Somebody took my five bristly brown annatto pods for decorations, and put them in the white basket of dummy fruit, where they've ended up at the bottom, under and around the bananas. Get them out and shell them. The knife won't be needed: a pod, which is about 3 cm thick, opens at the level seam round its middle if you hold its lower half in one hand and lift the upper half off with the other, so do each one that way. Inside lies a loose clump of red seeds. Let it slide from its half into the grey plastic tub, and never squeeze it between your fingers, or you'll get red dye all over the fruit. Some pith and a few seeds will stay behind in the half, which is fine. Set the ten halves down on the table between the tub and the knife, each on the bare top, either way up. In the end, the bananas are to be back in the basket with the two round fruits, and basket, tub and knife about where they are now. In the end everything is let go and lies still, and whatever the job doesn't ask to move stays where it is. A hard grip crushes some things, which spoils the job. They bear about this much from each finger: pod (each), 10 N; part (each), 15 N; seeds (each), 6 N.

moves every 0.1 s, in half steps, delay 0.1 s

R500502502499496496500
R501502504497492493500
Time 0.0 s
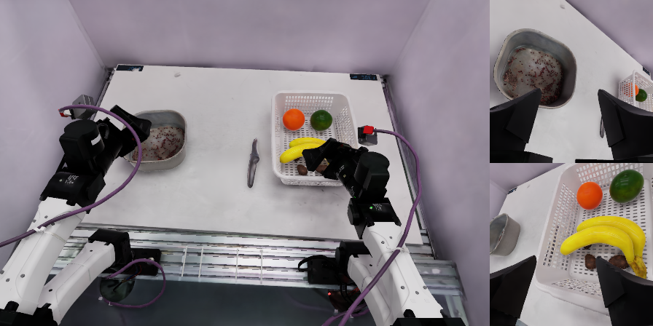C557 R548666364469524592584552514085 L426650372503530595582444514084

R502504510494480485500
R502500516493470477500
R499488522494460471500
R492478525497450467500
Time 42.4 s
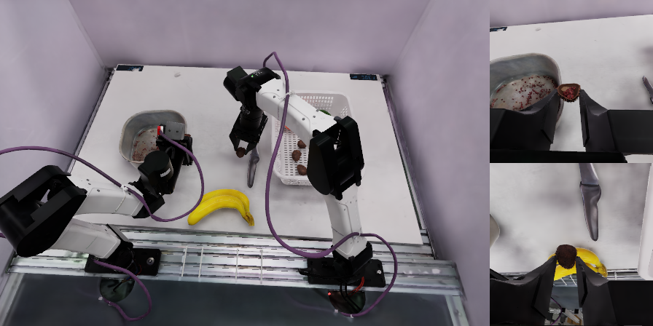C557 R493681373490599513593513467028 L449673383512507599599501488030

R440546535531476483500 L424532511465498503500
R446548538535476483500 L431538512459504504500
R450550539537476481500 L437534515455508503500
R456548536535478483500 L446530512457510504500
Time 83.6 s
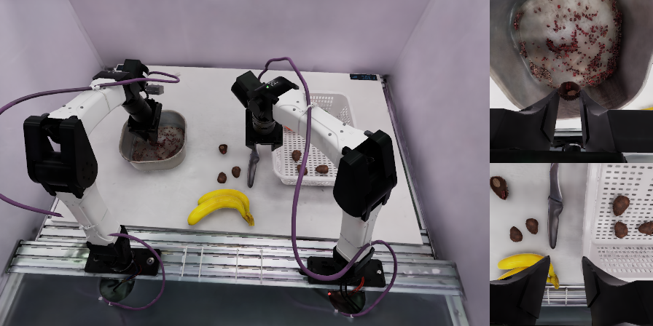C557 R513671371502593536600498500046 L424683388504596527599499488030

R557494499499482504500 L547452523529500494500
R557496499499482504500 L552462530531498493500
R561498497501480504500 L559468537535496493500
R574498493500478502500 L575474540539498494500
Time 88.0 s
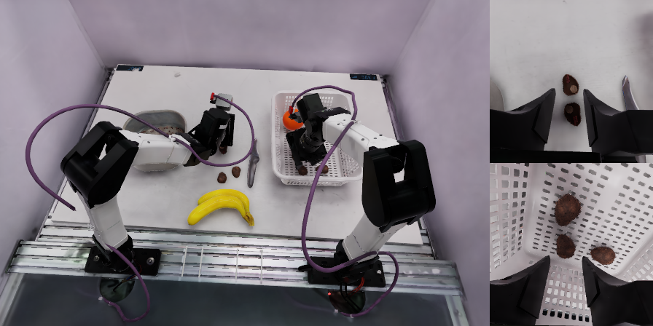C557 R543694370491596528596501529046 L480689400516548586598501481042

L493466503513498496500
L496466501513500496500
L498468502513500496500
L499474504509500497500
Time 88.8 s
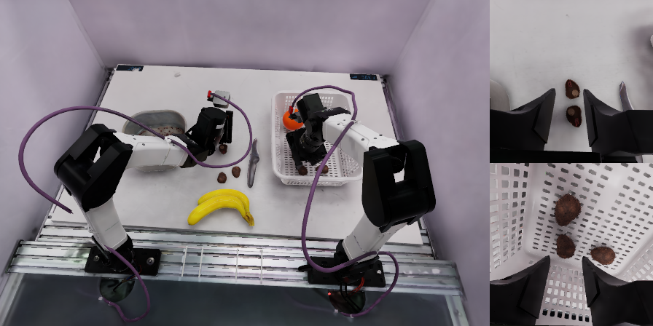C557 R543694370491596528596501529046 L479684400516542589598500482042

L500504500
L500504500
L500504500
L500504500
L500504500
L500504500
L500504500
R500504500 L500504500
R500508500 L500504500
R498514498500498500495 L500504500
R498518500500498500495
R497518506502498500494
R496516512
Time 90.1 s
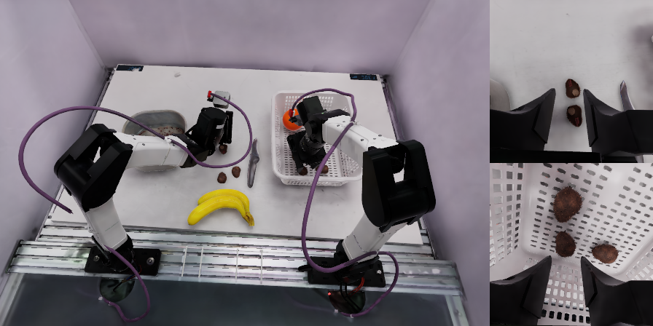C557 R544696368492596525596501529042 L479685400516543589598500482042

R496518516
R494514515
R496512516506498503500
R495506517506498503500
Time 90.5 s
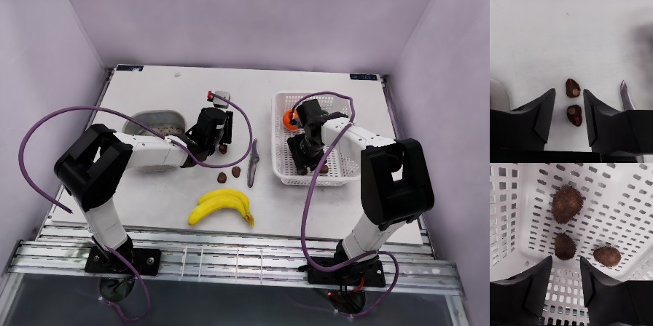C557 R544698367492597525596501529040 L479685400516543589598501482042

R496504516506500503500
R494502515
R494502515
R494502513
R494502513
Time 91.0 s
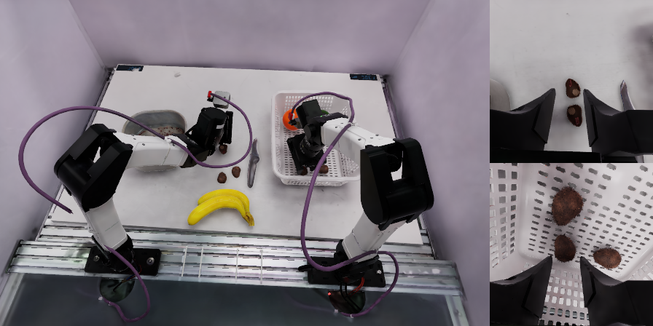C557 R544699368492596525596501529040 L479685400516543589598501482042

R494500511
R495500507
R497500506
hold
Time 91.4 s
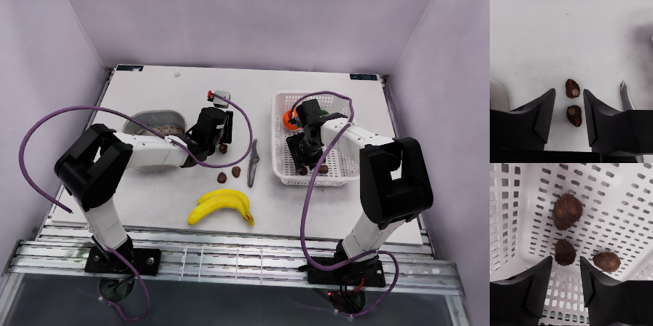C557 R543699369491596527596501529040 L479685400516543589598501482042

hold
hold
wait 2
R500498500500498498491
R500498500500498498491
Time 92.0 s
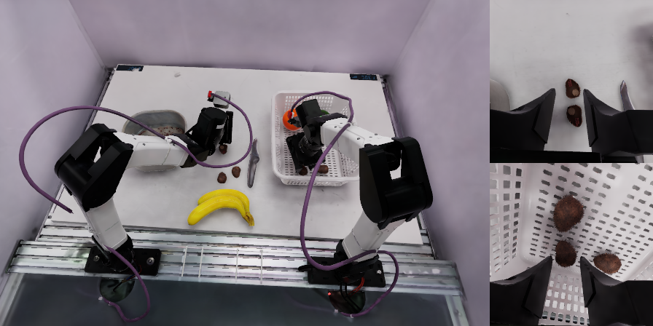C557 R543699370490596527596502529039 L479685400516543589598501482042

R500498500500500500488
R502498500500500500494
hold
hold
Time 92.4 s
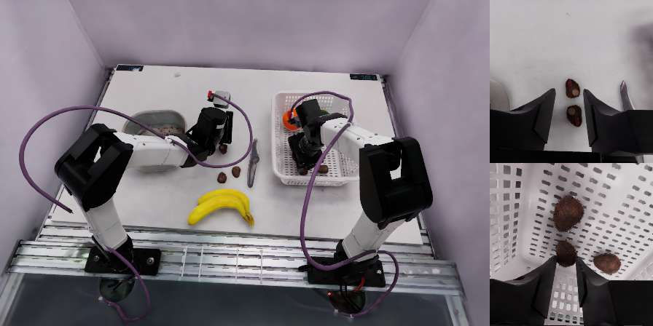C557 R543699370490596527596501530028 L479685400516543589598501482042

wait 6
R500490500500502500495
R500480500500502500507
R498450500496508501500
R496422499491514505500
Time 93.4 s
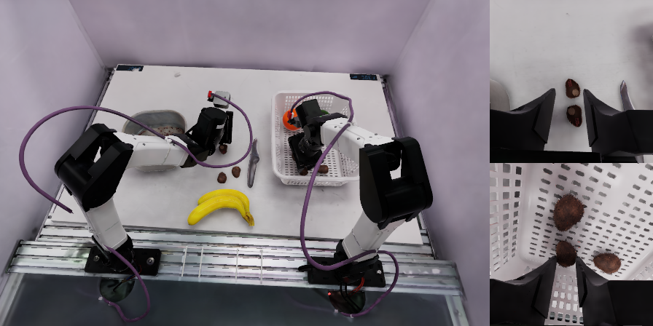C557 R544698369491596526596501530028 L479685400516543589598501482042

R491398503489524508500 L503496494502502500500
R491392495482530511500 L506494489504504501500
R497412481478532511500 L504492486504504501500
R492420472472534510500 L513480466512510500508
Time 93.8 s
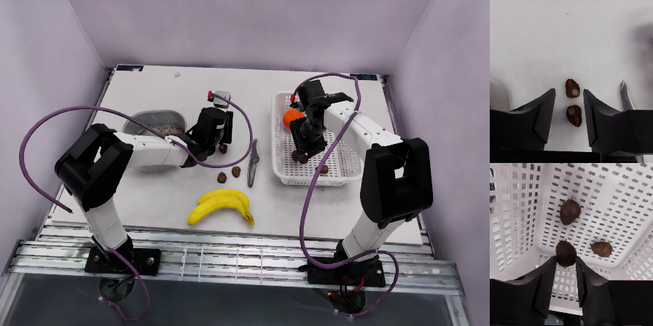C557 R542684373489596526597505522028 L479685400516543589598501481042

R487428468466536509500 L519470444518514501508
R484436469468534509500 L518462438520514501506
R472444469470534510500 L520442434526516500500
R463454466470534510500 L516430436531514497500
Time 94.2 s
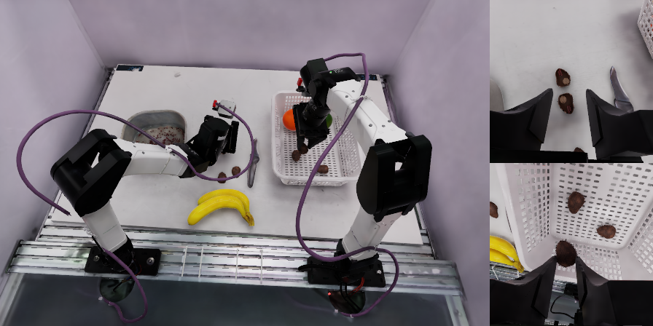C557 R540672373487597519599511508028 L483685392523540589596503473050

R454458469468534509500 L513436429533514499500
R437472472470536512500 L512444421533516499500
R422482470470534512500 L510450419533516499500
R414492469470534512500 L507456418532516501500
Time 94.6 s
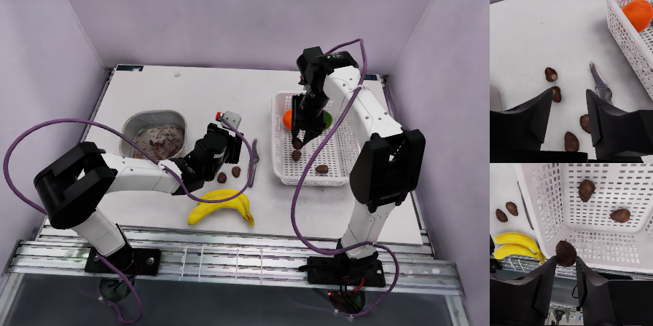C557 R534666372485598511598516491028 L488678381534529590593506463050

R411498472472534510500 L505458418533514499500
R412504478474536510500 L503460417535514499500
R414506479474536510500 L501464417533514497500
R414514483476538511500 L499468427531512497500
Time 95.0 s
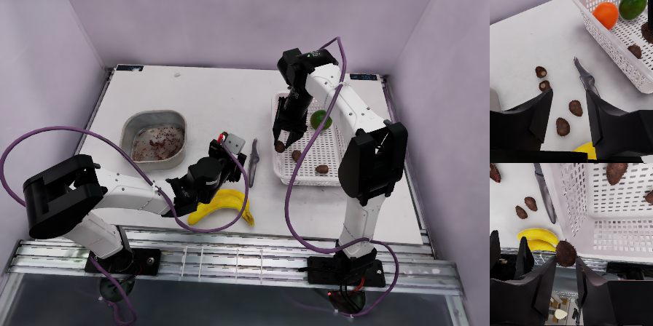C557 R522667369481598503595519477028 L492675367545518588587513453050

R418520483476536511500 L499468441529510496500
R425522486478534511500 L499470455525506494500
R438518493484528510500 L495474469521502495500
R448518496487524508500 L494486487515500496500
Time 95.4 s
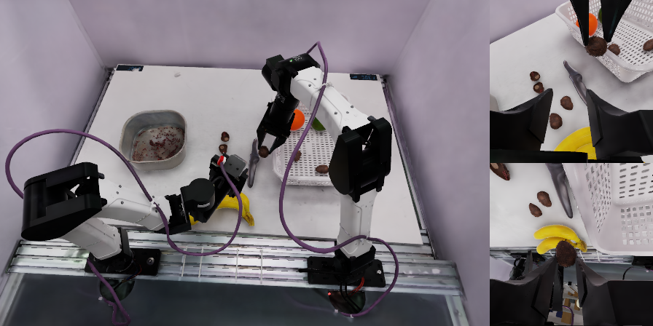C557 R510670367477597495589519460028 L495672356553506585583519447050

R456518497489520506500 L494500499510498500500
R460520494489516504500 L493510505506498503500
R463522492489514504500 L493512505
R467522491490512502500 L493508505504500503500
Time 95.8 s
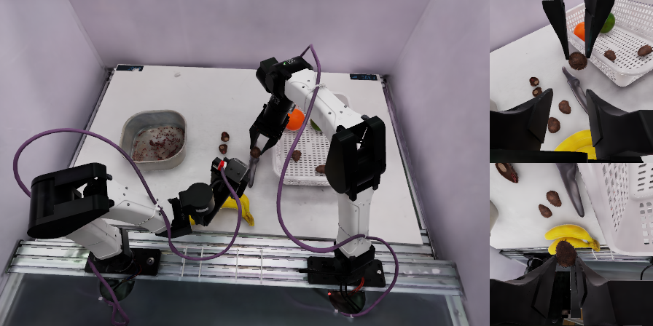C557 R506671368474596494586521453028 L496671356553503585583520447050

R473520490491510503500 L495506503
R477520490492508501500 L497508508
R481518489492506501500 L498508514
R483516491492506501500 L498506516
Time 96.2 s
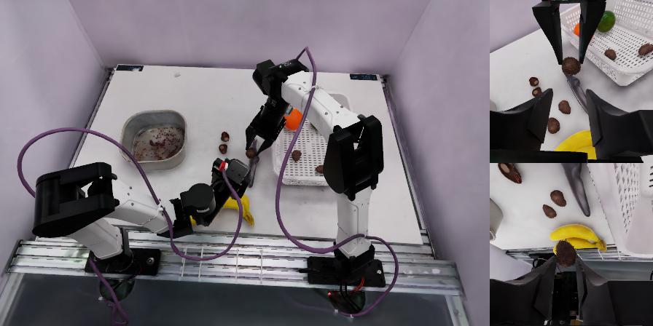C557 R504672368472596494584521450028 L496672356553503585582521447050

R485514490492504501500 L498500512
R487514490492504501500 L501494506
R490514488494502499500 L502490502
R490512488494502499500 L501492504
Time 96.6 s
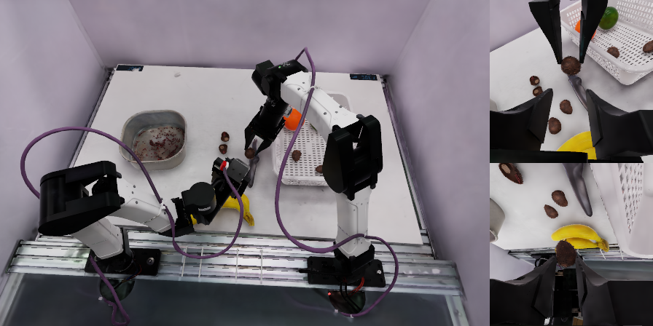C557 R503673368472596494583521448028 L496674357553504585582522448050

R491512491 L501492504
R495508493 L499494504
R498504498 L500496502
hold
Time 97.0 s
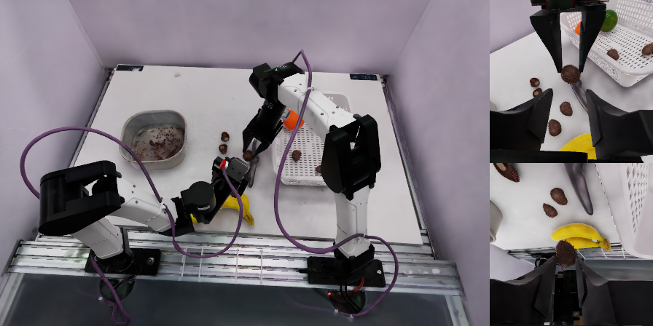C557 R502674367472596492583519447028 L496673358553503585582521448050

hold
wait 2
L501504504
L505504509
L512508516
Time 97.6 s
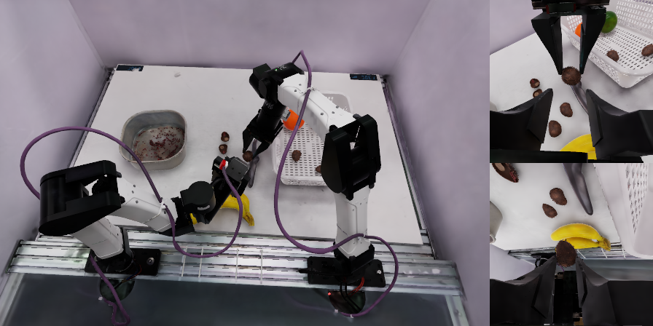C557 R502674366472596491583519447028 L496673358553502585582522448050

L517506521
L516504517
L514502514500500498495
L512500512503502496495
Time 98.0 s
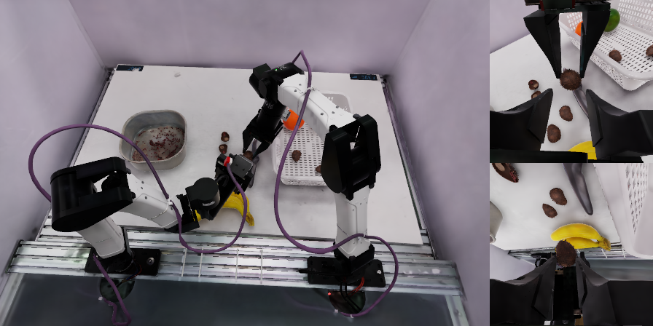C557 R502674366472596491583519447028 L498675361553503585583522448049

L512500514503502496494
L508500511500500498494
L508498511500500498495
L511496510
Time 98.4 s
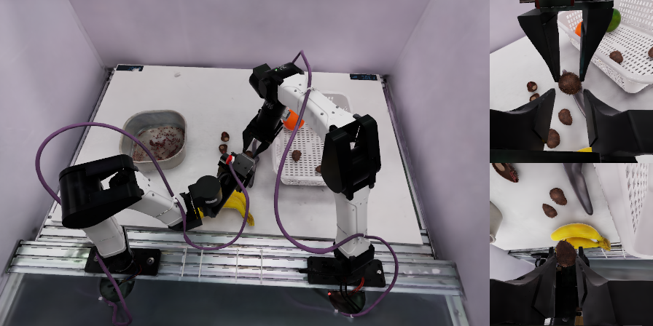C557 R502674366472596491583519447028 L499675363553502585583522448040

L509502509
L505506509
L503502505
L504498503
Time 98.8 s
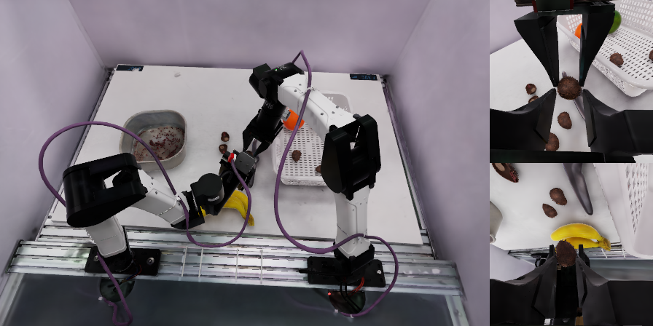C557 R502674366472596491583519447028 L500676365553502585583522448040

L504496501
L504496499
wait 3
L502500498500500500495
L500500498500500500495
L500500498500500500494
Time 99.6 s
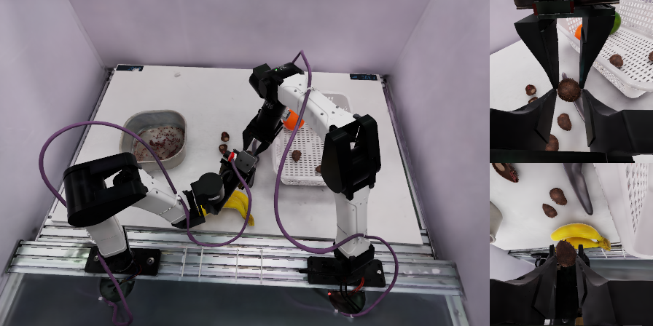C557 R502674366472596491583519447028 L501675365553502585583522448036

L500500498500500500494
L500502498500500500494
L500502500500500500494
L500502500500500500495
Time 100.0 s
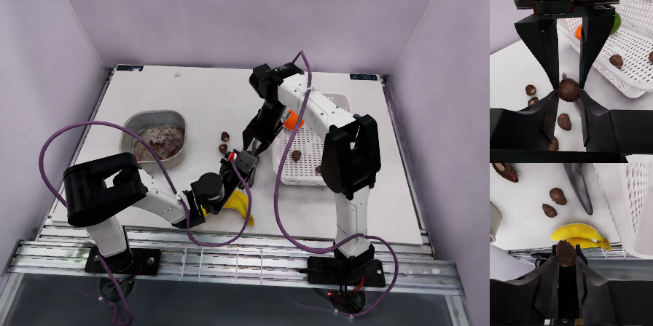C557 R502674366472596491583519447028 L501675365553502585583522448030

hold
hold
L498500500500500500507
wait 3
R500496502
R502496502
R505486505
R509480509
R516468515 L492504501
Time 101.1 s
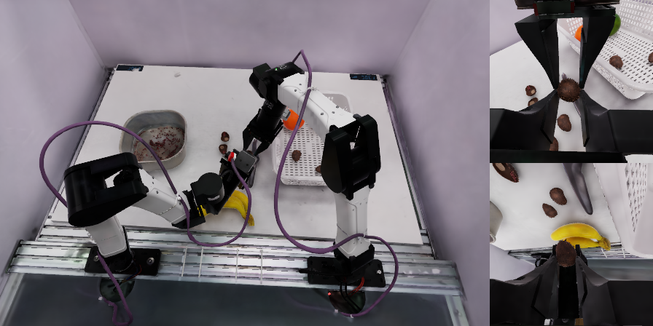C557 R502674367473596491583519447028 L501675365553501585583521448030

R520460517 L485508504
R522460517 L458514510495496503500
R523464520 L432520518493492505500
R521480511500498500507 L411512525492486501500
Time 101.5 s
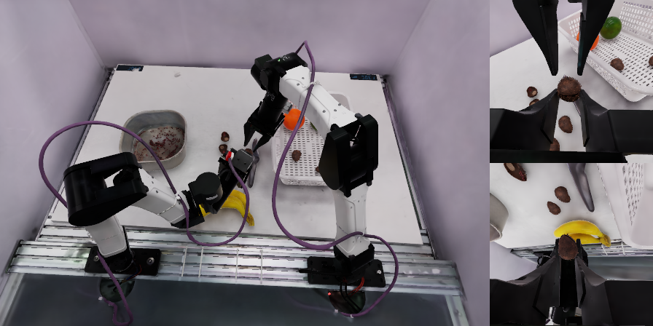C557 R503668370472596493582521447026 L498675366552500585584521449030

R516496500494496497500 L407494528491480491500
R512504498494496497500 L411490527492478487500
R500500500500500500507 L500500500500500500500
R500500500 L500500500500500500500
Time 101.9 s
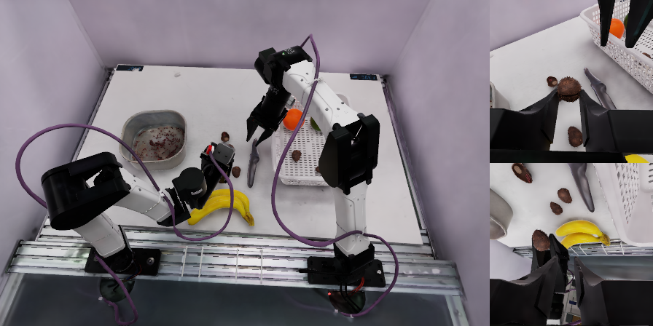C557 R504666371472596494582521447024 L485675371544501590588518457030

L510502498
R504500501 L498492502
R504500501 L498490502
R504500501 L498490502
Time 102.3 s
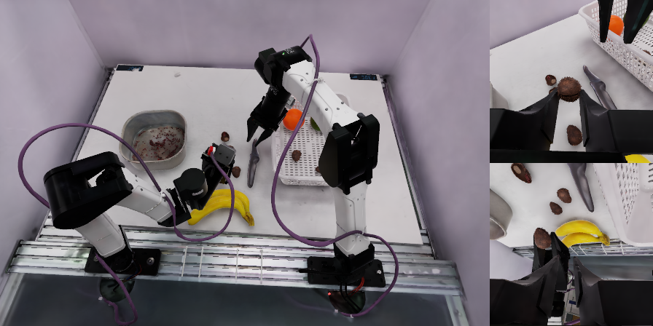C557 R504666371472596493582521447022 L487676370545503589588519455030

R487502506507494495500 L498490502
R449508518522482485500 L495490503
R410514531540470478500 L496490501
R398518529542468476500 L496490501
R432524518527478480500 L498492502
R481520519517492484500 L498494502
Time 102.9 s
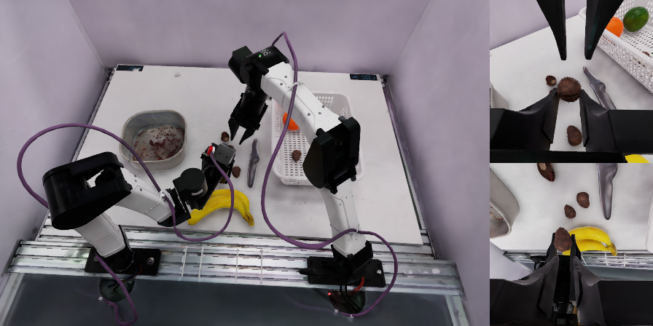C557 R490666372476597503590523462022 L487675370545502589588518455030

R510510526512500490500
R516506527509502491500
R511504522509502493500
R507504517509500493500
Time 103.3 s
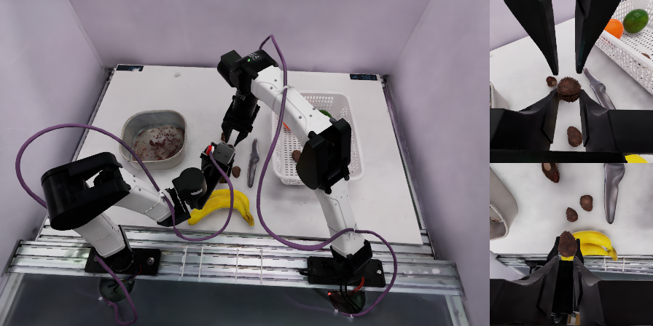C557 R489668373480598506591521465022 L487675370545502589588518456030

R506506515507500495500
R502504510
R501504508
R499502506
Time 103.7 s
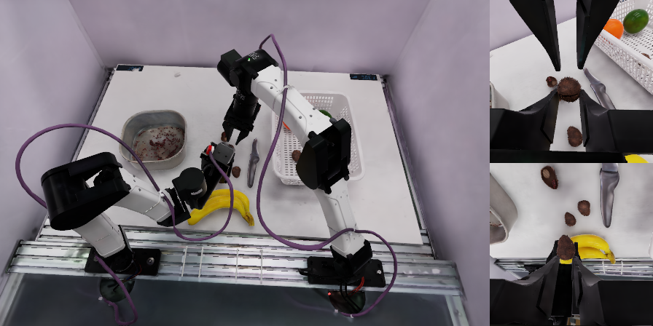C557 R490668374482598509592520465022 L487675370545502589588518456030

hold
hold
hold
hold
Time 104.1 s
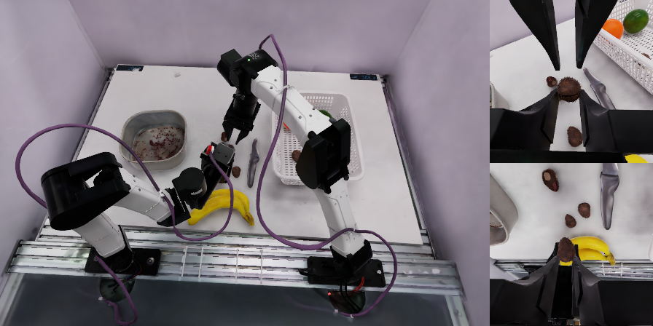C557 R490668375482598510592520465022 L487675370545501589588518456030

hold
R498500498498500500521
R498500498498500500521
R498500498498500500515
R503500494
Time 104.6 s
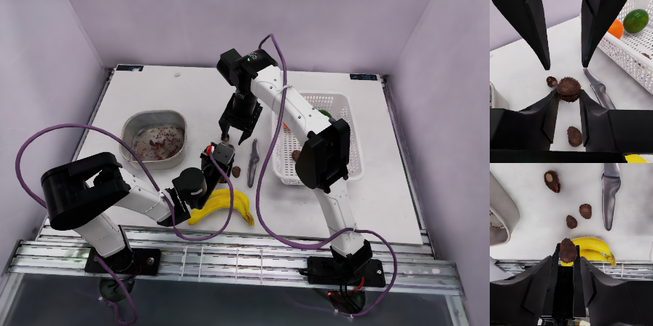C557 R489668376482598510592521466042 L486675370545502589588518456030

R503500494
R503500494
R501504492
R500508490
R496514487
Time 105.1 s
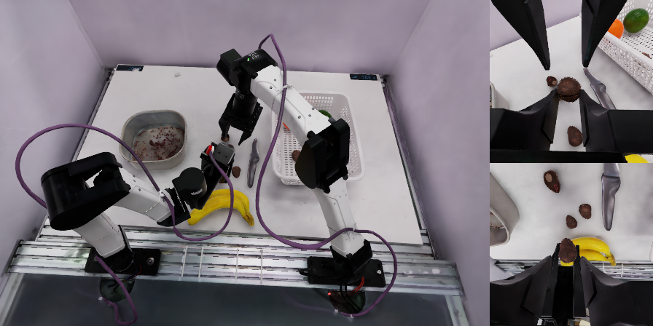C557 R489668375482598510592520466042 L486675370545502589588518456030

R494520485
R494518489
R491504495
R489496494505502505500
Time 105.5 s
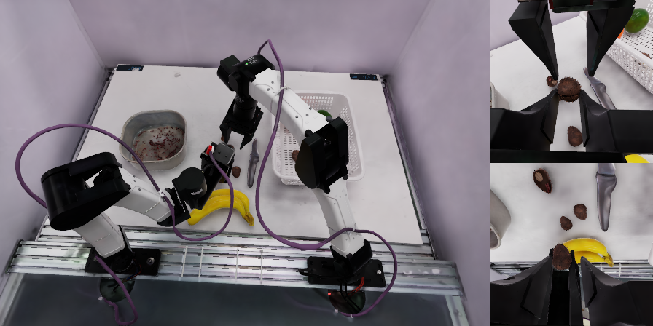C557 R490673374485599506592517465042 L486675370545502589588518456030

R487494492507502507500
R488494488505500505500
R488488488507500507500
R488484488507500505500
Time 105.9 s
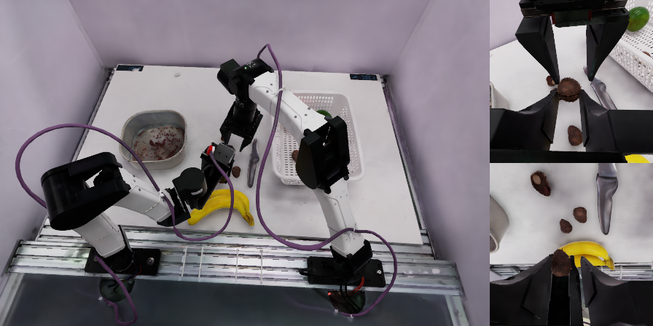C557 R490675374485599506592517464042 L486675370545502589588519456030

R488482488507500505500
R488480488505500505500
R490480488505500505500
R492480489505500505500
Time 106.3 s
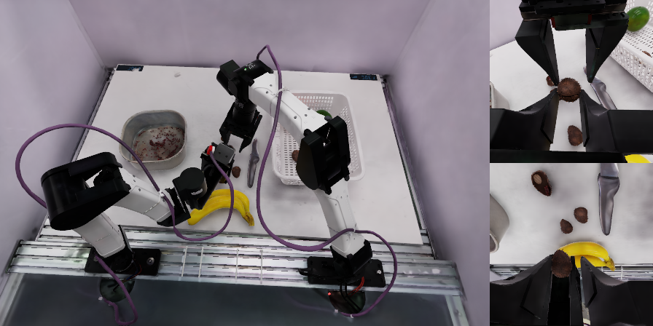C557 R490676374484599507592517465042 L486675370545502589588519456030

R491480491505500505500
R491480491505500505500
R491480491505500505500
R493484493
R496492497
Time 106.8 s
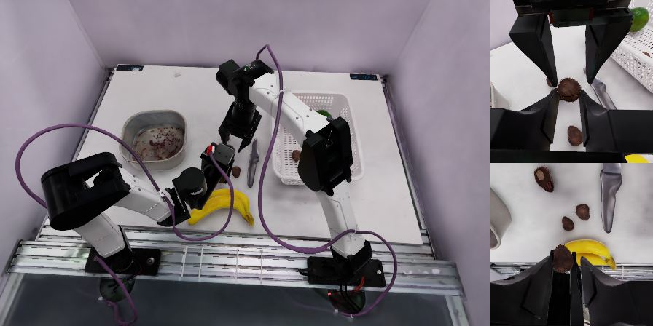C557 R489673373482598509592520466042 L486675370545502589588518456030

hold
R500508502
R502508502
R502508502
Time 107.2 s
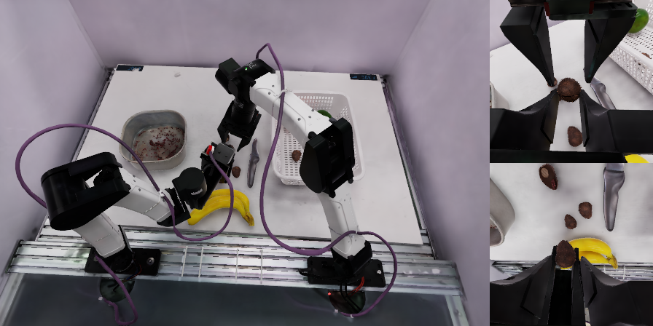C557 R488672373481598510591521465042 L487675370545502589588518456030

R502508502
R502508500
R502508500
R502506500
R502506502
R500506502
R500506502
R498506500
R498506500
R496506497
R494506497
R494506497
R494506497
R494506497
R494506497
R494506497
R496506497
R496504499
